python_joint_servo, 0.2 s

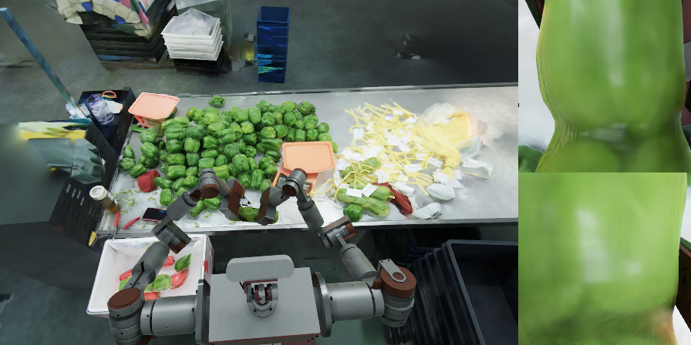R joints 150 -98 -114 -86 46 117 -23, 434 2 207, 11 47 -88, 97 -23 0, 56. L joints -140 -93 141 -101 -60 105 24, 447 49 223, -10 -43 -90, -97 23 0, 83. Camera -134 -2 1368, 57 -2 -82, -7 -100 -3
right.servo_j([2.625, -1.710, -1.987, -1.509, 0.803, 2.040, -0.408])
right.gripper.move(0.056)
left.servo_j([-2.448, -1.617, 2.453, -1.755, -1.054, 1.830, 0.423])
left.gripper.move(0.083)

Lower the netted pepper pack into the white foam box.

right.servo_j([2.649, -1.718, -1.973, -1.504, 0.812, 2.061, -0.401])
right.gripper.move(0.015)
left.gripper.move(0.081)
